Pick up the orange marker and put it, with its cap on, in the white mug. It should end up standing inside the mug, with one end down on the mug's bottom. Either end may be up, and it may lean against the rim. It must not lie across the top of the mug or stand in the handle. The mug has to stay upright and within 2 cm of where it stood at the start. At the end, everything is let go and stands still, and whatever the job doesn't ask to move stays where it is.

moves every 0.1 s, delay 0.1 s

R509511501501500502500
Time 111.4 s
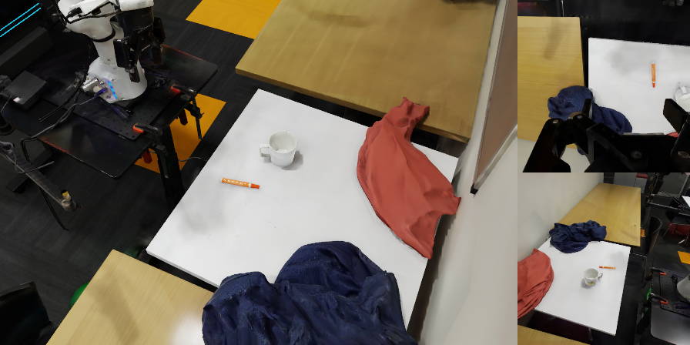C555 R437686445505597475539521589088e359623555

R517521502503499504500
R526532502504499506500
R533538501504500507500
R537541500505500507500
R529530499503501505500
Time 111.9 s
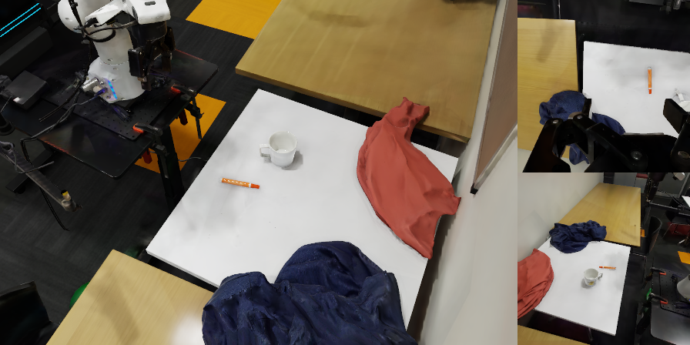C555 R443695447499598478536521591088e364621551

R529529498504501504500
R530527498504501504500
R533530499504501504500
R528523499503501503500
R530526498504501504500
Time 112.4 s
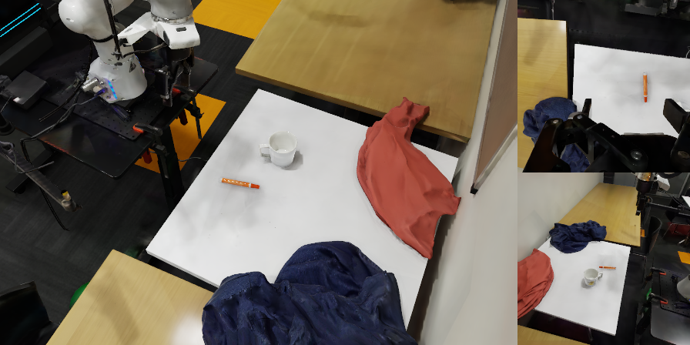C555 R451708448491598483533519592088e375618543

R531529498504501504500
R535533499505501505500
R529526498504502504500
R531528498504502504500
R532530498504502504500
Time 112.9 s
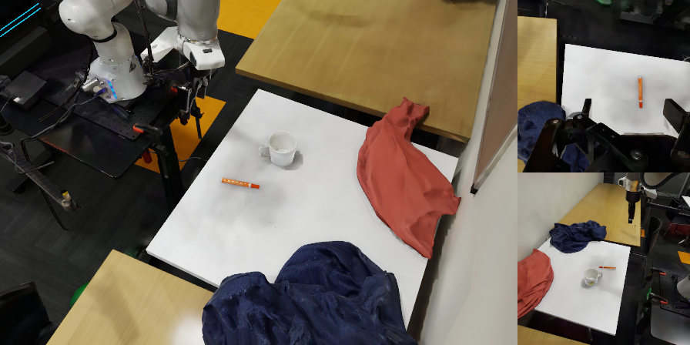C555 R460719448484598488531517594088e387617535

R534534499504501505500
R529527498503501504500
R530529498503502504493
R531531498504502504493
R533535499505502505495
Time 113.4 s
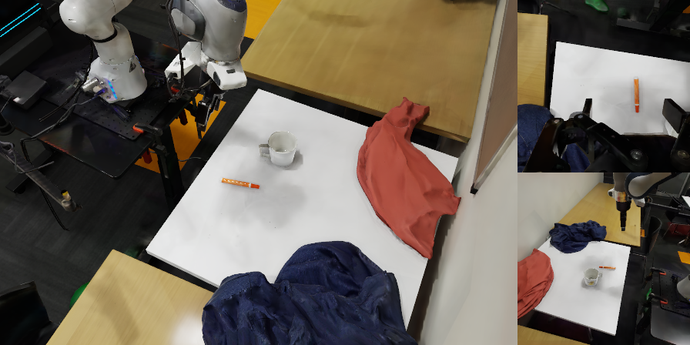C555 R468730449478597492529515595084e400619528

R528528499504502504500
R528531499504502505494
R528533500504502505494
R530536501505501506494
R525528501504502505500
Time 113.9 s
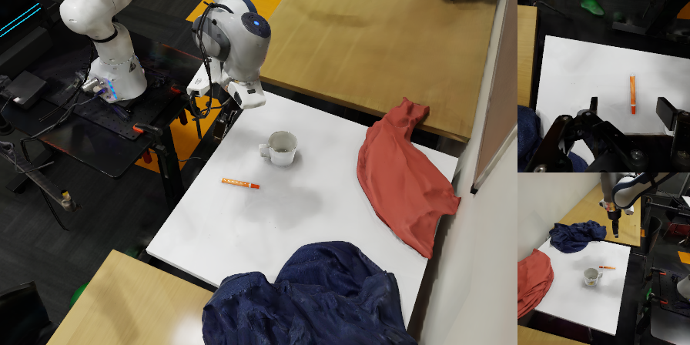C555 R476742449472596496527512595075e413624521

R525530501504502506494
R525532502505502507494
R527536503505502508493
R523528502504502506500
R523532501504502506494
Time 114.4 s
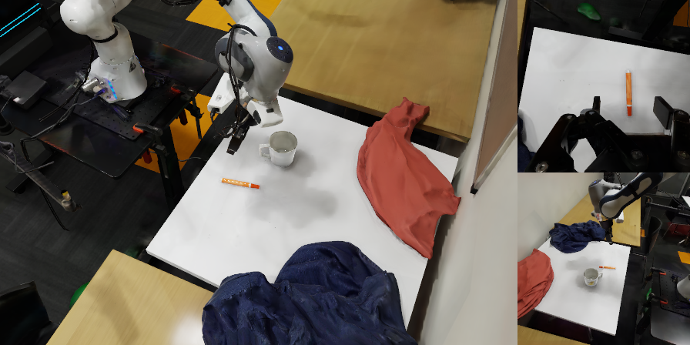C555 R484755450466594499525510596069e425632515

R523534502505502507494
R524537502506502507494
R521530502505502506500
R521533502504502506494
R520535502505502507494
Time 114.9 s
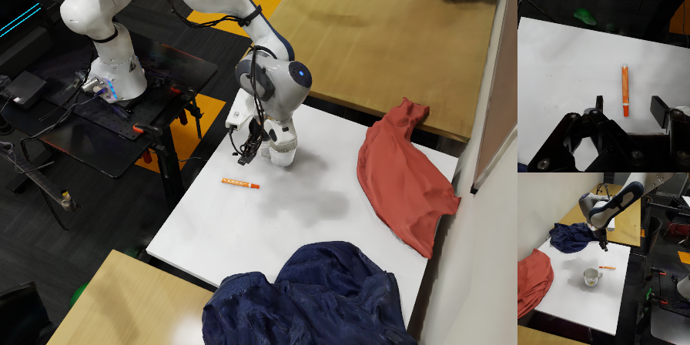C555 R490768451459591503524507597062e436642510

R521540503505502508495
R518531502504502506500
R517535501504502506500
R515535502505502506500
R514535502505502506500
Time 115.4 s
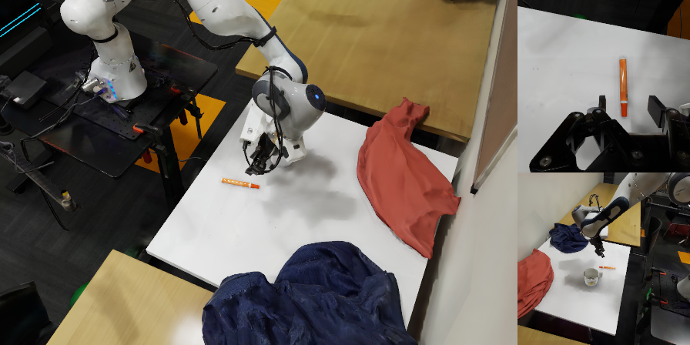C555 R494781451452588507522504597057e445655505

R514533502505502506500
R511523501503501504500
R509519501503501504500
R507515501503501503500
R505512502503501503500
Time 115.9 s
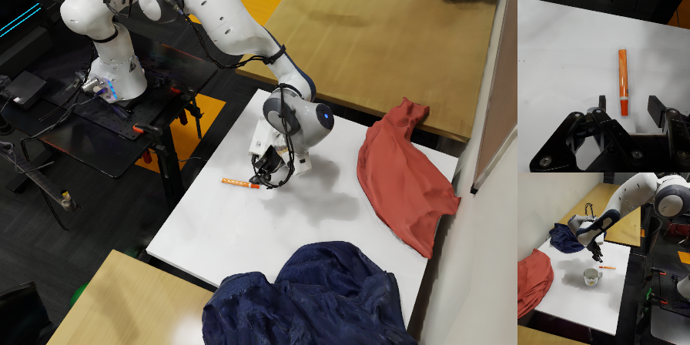C555 R497792452447585510522503597057e451667502

R505511502503501503500
R504510503503501502500
R504510503503501502500
R503509503503501502500
R503509503503501502500
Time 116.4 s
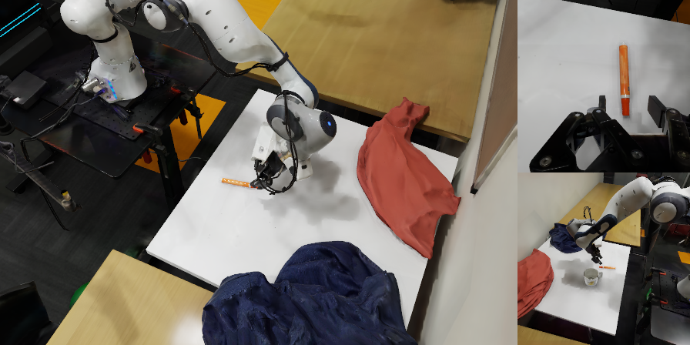C555 R497796452445583510522502598057e453672501

R503507503503501502500
R503504503503501501500
R503501502503501501500
R503499502
R503498503
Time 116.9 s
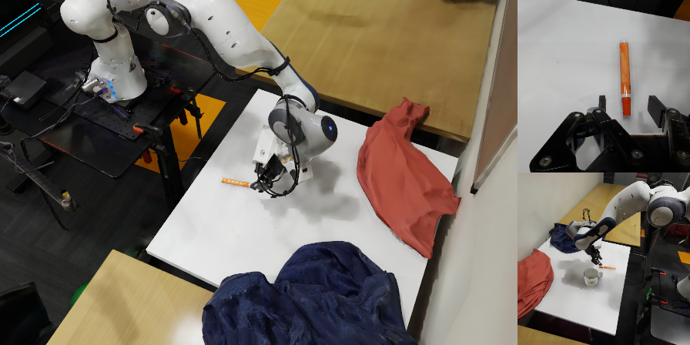C555 R497799452444582511522502598057e454675501

R502498503
R502499502
hold
hold
hold
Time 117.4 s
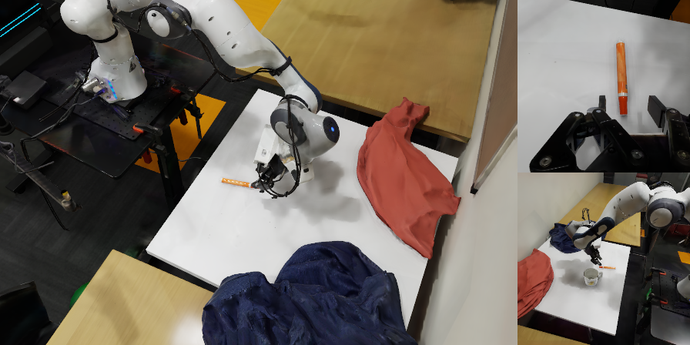C555 R498798453444582513523500597057e454677501

hold
hold
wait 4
R493508504
R488516506
R487518507
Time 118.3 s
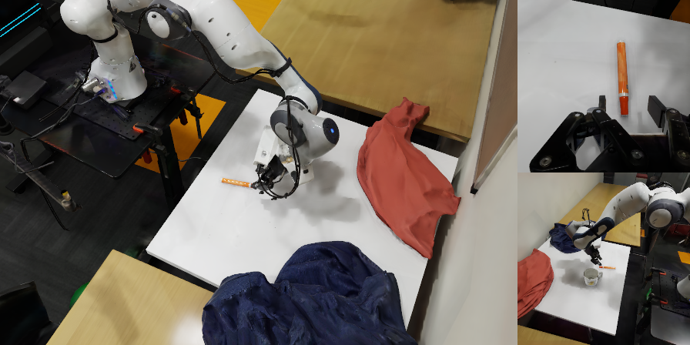C555 R497799453443581514523499597057e454677500

R486521506
R488520504
R489518503
R490515502
R492512501
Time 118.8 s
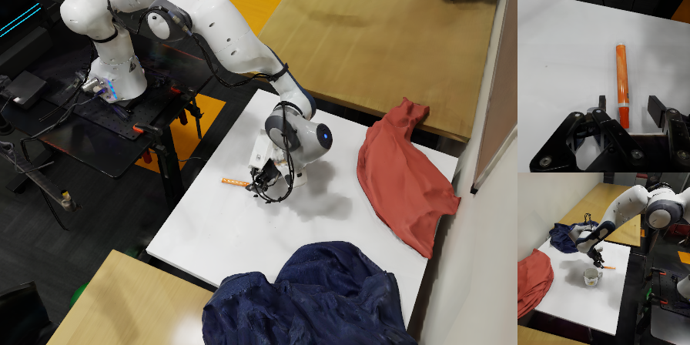C555 R493805455442580515523499597057e454678500

R493511501
R493511501
R493511501
R494510501
R496508500498500498494
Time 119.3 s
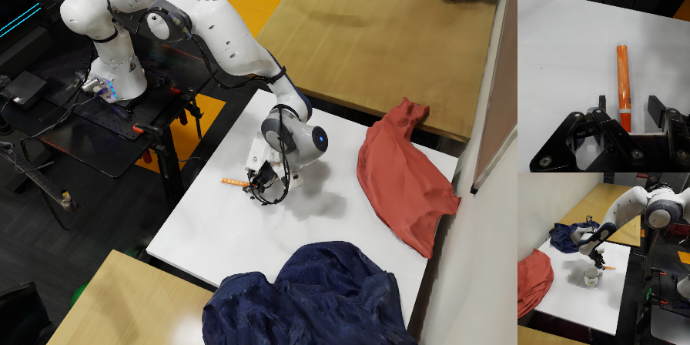C555 R491808455443581515523498597057e454678500

R497506499498500498494
R498504499498500498488
R498504499498500498492
R498503499498500498486
R498502500498500499492
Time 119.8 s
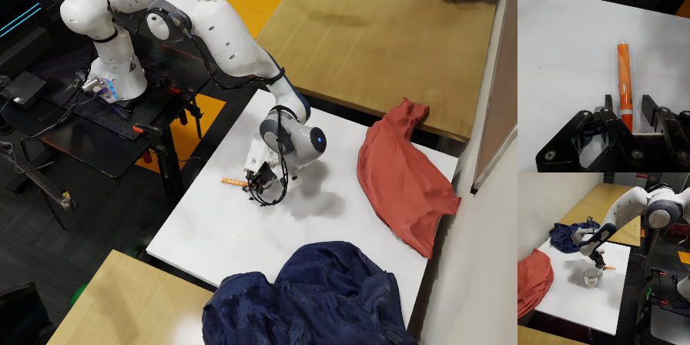C555 R491810455443581515523498597042e454678500

R498500500498500500484
R499496500499500500490
R499496500499500500468
R498496501499500500476
R498496501499500500479
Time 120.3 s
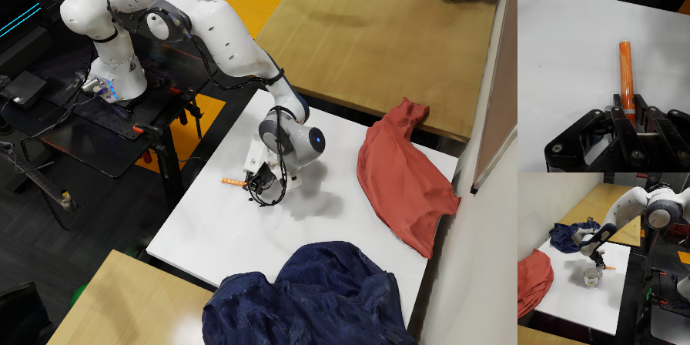C555 R491810455444582514523499597019e454678500

R498496501499500500485
R498496501499500500485
R498496501499500500485
R499496501
R499497501
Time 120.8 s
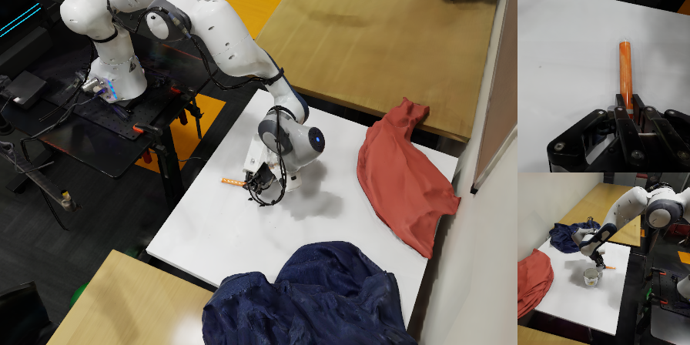C555 R490810455444582514523499597016e454677500

R500497501
R500497500
hold
hold
hold
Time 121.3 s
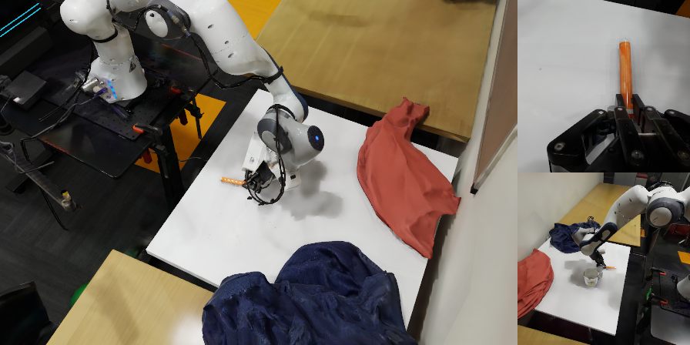C555 R490809455445582514523499597016e453676500

hold
hold
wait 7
R501490501499500498490
R502480502499500495490
R505461508497500488490
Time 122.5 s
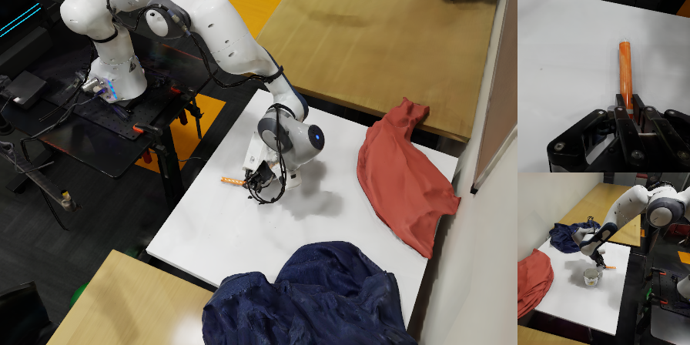C555 R490809455445582513522500597016e453674501

R508444516496500481490
R510433529495501476490
R510428541496501474490
R511432553496501473490
R512438559497502472490
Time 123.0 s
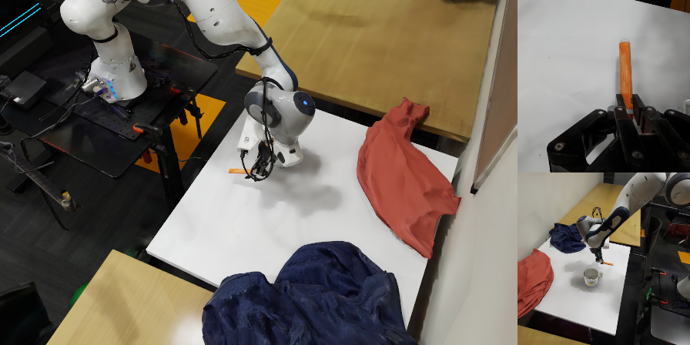C555 R498792458466594505521502598016e444654506

R513446562497502472490
R515451563497502472490
R514459557496502475490
R514464552497502477490
R513470544497502480490
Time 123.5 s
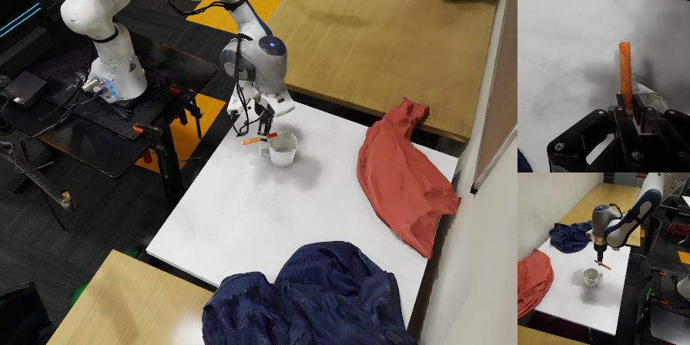C555 R506775478499600499521501598016e429633518

R515473541497502481490
R517475540497502481490
R518477539498502482490
R519479540498502482490
R519482538497502482490
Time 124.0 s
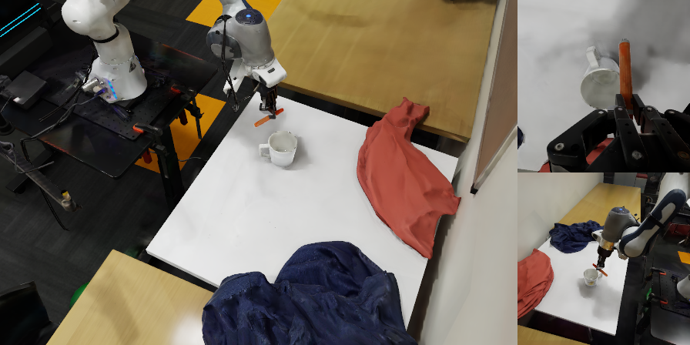C555 R513768494522597494521501598016e422627526

R517484534497502484490
R514487527498502487490
R512489520499502490490
R511490513499502491490
R510492509499502492490
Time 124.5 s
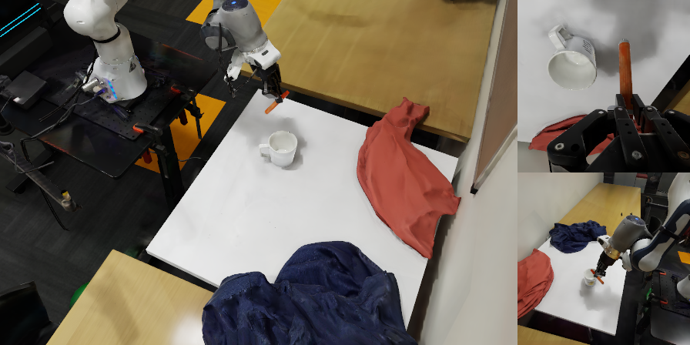C555 R518765507539592491521500598016e422626530

R510493507499502493490
R509495506499502494490
R510496505499502495490
R510498504499502495490
R510499504499502495490
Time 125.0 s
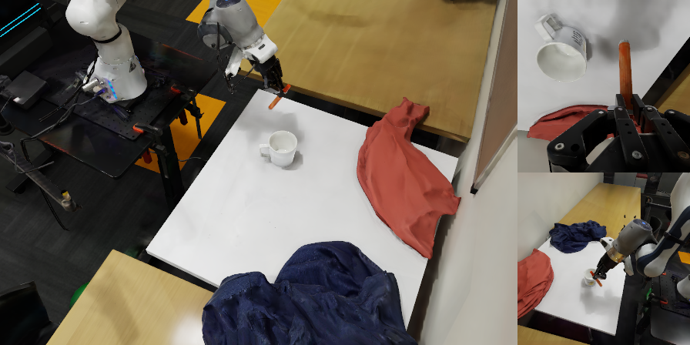C555 R520763511546588490521500598016e422626532

R510500503499502496490
R508501500500502497490
R508501497
R507501495
R507501495
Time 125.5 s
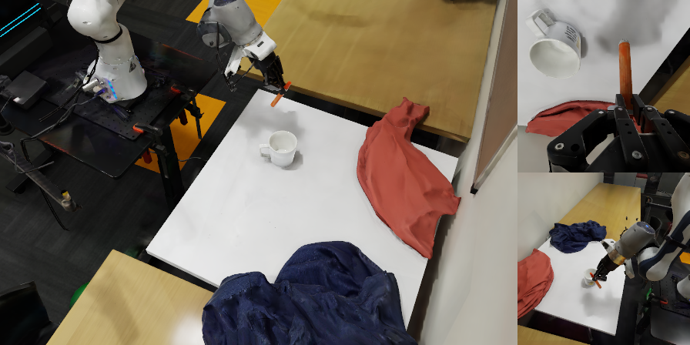C555 R521763514549587489521500598016e423626534

R507501495
R507501495
R506501495
R506501496
R506501497
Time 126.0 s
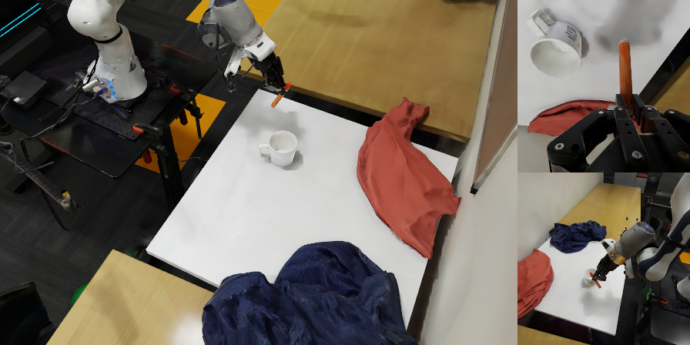C555 R522763513549586489523500597016e424626534

R504500498
R503500499
hold
hold
hold
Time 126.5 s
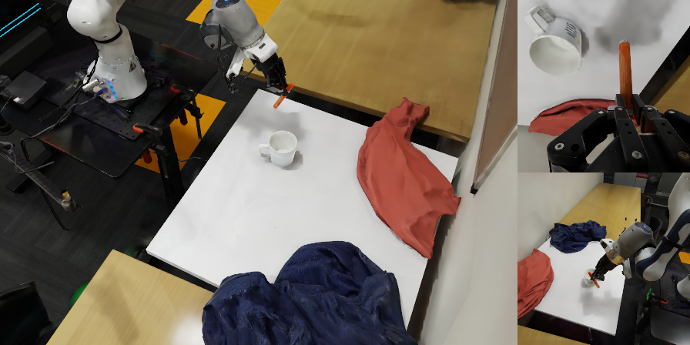C555 R523763512549586489523499597016e425627533

hold
hold
hold
hold
hold
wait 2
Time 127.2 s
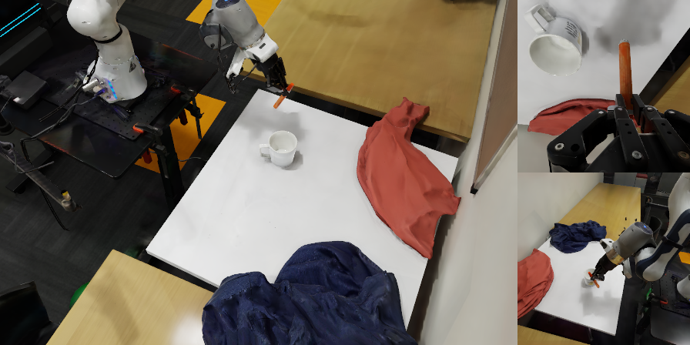C555 R523763512549586489523500597016e425627532

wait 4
R499499490
R500498480
R502497466
R504496457
R505497455500500501490
R506499455
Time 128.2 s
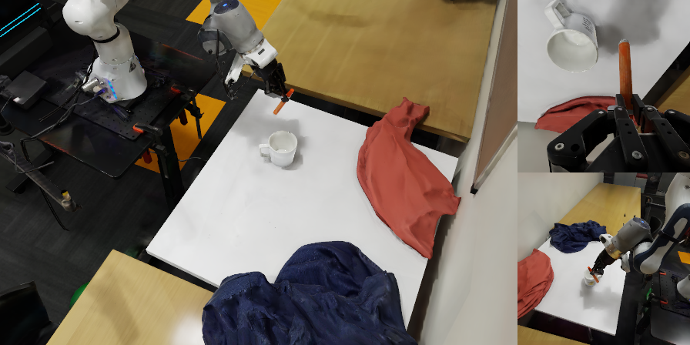C555 R523762502550586488523500597016e423627527

R508501457
R509503461
R508518467501499502490
R507532473
R507537483
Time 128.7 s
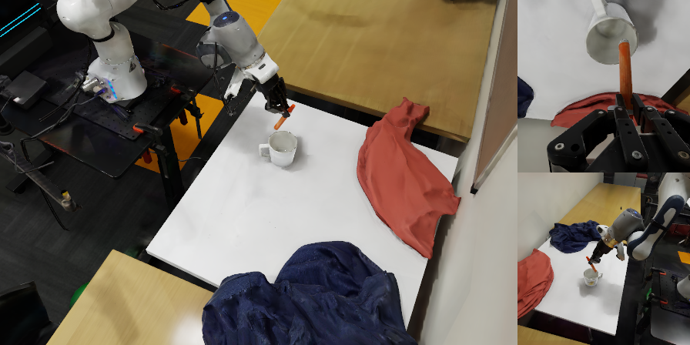C555 R523761486549586487525501597016e422629517

R507545492
R508545496
R507544499
R508537501
R508532501
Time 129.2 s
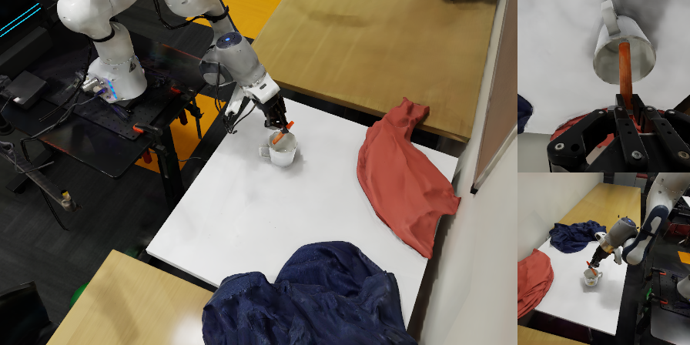C555 R522775482547587488524500597016e429636510

R507526500
R507521499
R506518499
R506516500
R505512500
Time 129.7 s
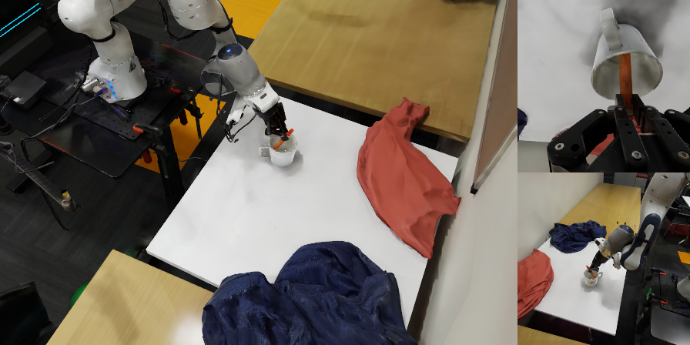C555 R523783482547587489524500597016e435642508

R505512501
R504512500
R504512500
R504511500
R504509500
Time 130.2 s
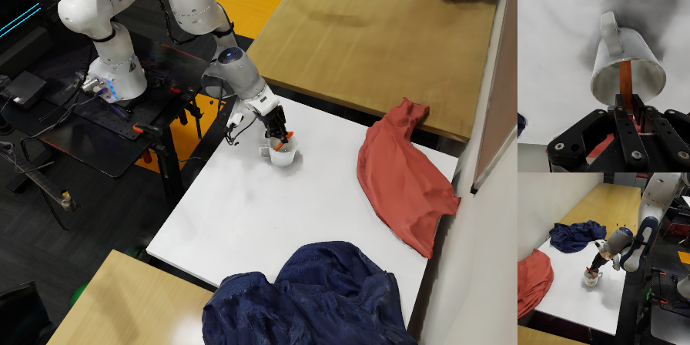C555 R523786482547587489524500597016e437644507

R505507501
R505505501
R504504501499500499514
R504504500499500499514
R504504500499500499514
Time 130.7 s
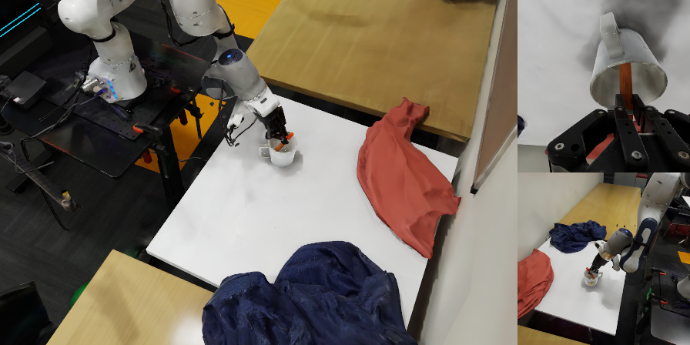C555 R523787482548587489523500597020e438645506

R503504501499500499505
R502503501
R501502501
hold
hold
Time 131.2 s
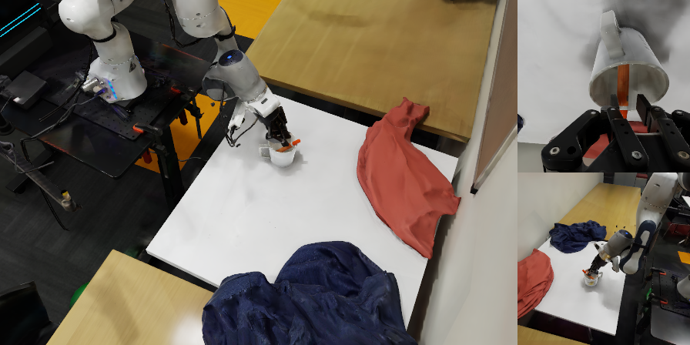C555 R524788483548587488523501597029e439646507

hold
hold
hold
R497486502
R493473502
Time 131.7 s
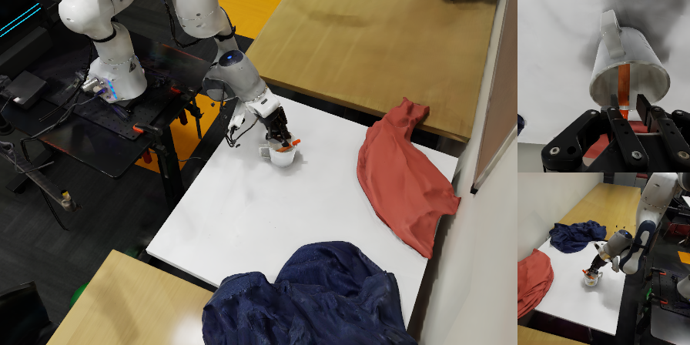C555 R524788482548587488524501597029e439646507

R489452503500499500527
R484434506500499501527
R479431507501499502540
R475434506500499504540
R475455505500499504537
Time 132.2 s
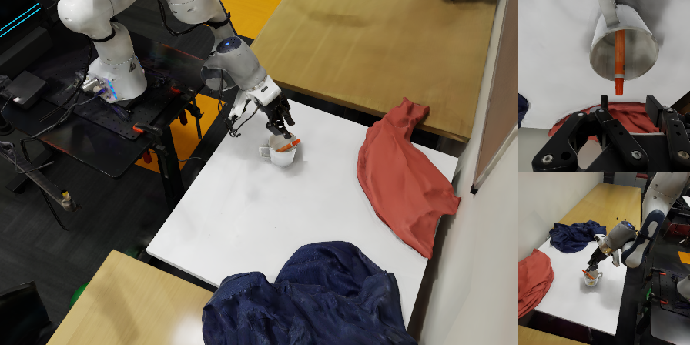C555 R526773482552585488524499597056e431638509

R477475504500499504527
R480490505500499504517
R484498505500499504507
R487499505500499504500
R489498504500499503500
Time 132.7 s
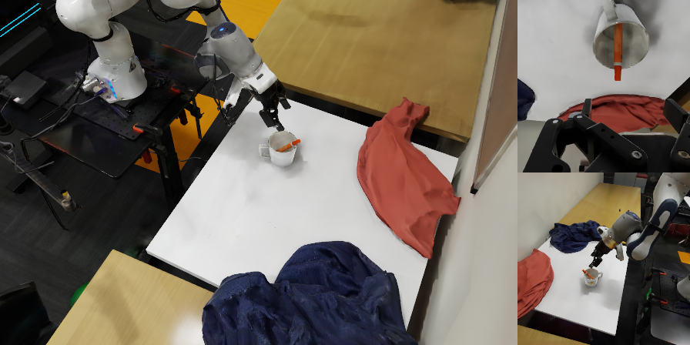C555 R522765483551585488524500597089e423631512

R491496502
R493495501
R496496500
R498498500
hold
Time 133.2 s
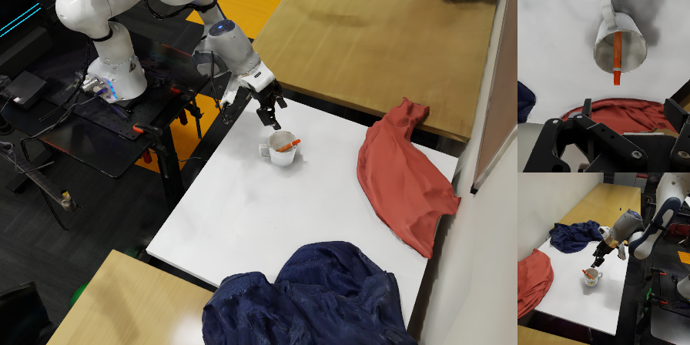C555 R520764483549587488523501597089e421630513

hold
R502502500
R502501500
R502501500
R502501500
R502501499
R502501499
R502501499
R502501499
R502501499
R502501499
R502501500
R502501500
R502501500
R502501500
R502502500
R501501500
hold
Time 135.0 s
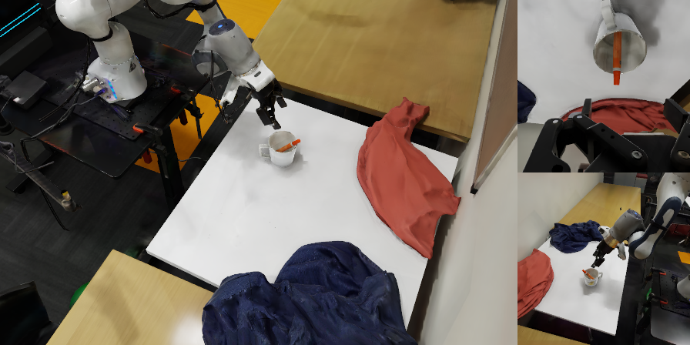C555 R520764484549587488523500597089e421630514

hold
hold
hold
hold
hold
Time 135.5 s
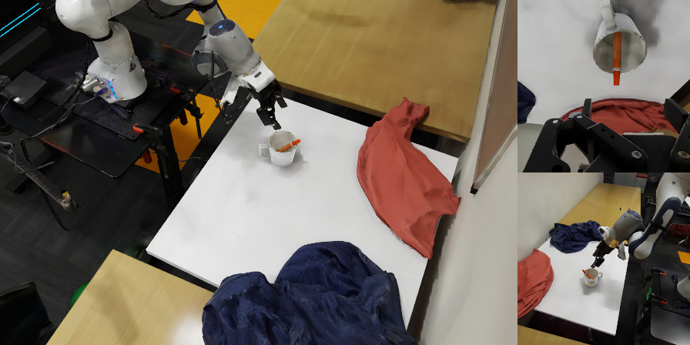C555 R520764484549587488523500597089e421630513

hold
hold
hold
hold
hold
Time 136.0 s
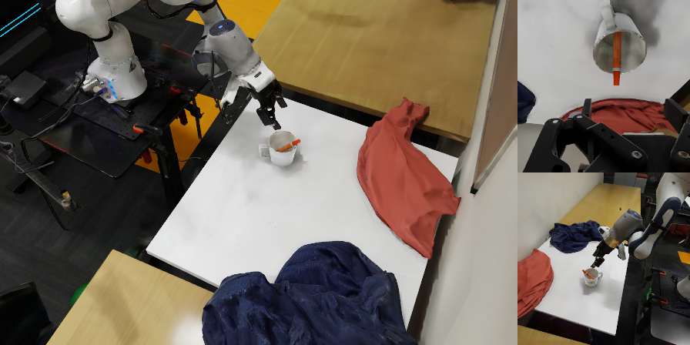C555 R520764484549587488523500597089e421630513

done
